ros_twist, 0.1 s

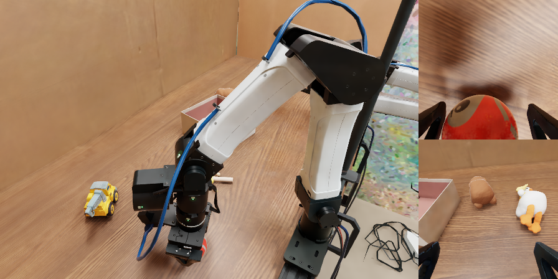R 217 -243 158, 92 4 -38, 1 -100 -8, 93. L 214 417 23, 7 0 -100, 38 -92 3, 79. Camera -2 675 541, 44 -68 -58, -84 -54 0

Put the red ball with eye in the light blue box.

right_twist: {linear: {x: 0.000, y: 0.000, z: 0.000}, angular: {x: 0.00, y: 0.00, z: 0.00}}
right_gripper: {position: 0.093}
left_twist: {linear: {x: 0.003, y: 0.003, z: 0.002}, angular: {x: 0.01, y: -0.01, z: -0.04}}
left_gripper: {position: 0.075}
